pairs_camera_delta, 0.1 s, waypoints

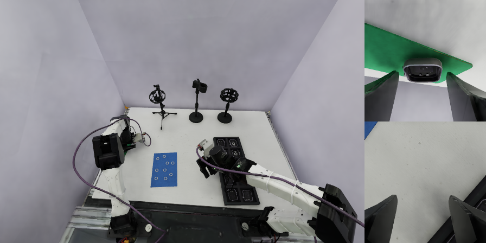R 123 227 748, -42 8 90, 77 -49 40, 63. L -388 177 943, -13 71 70, 35 69 -64, 60. Camera 832, -3 -66 -75

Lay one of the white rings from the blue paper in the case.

R: position x=+0 y=-1 z=+0 rotation rx=-0.2 ry=+0.3 rz=+0.2 grip=+1 | L: position x=+10 y=-25 z=-24 rotation rx=+0.4 ry=+0.8 rz=+0.4 grip=+1
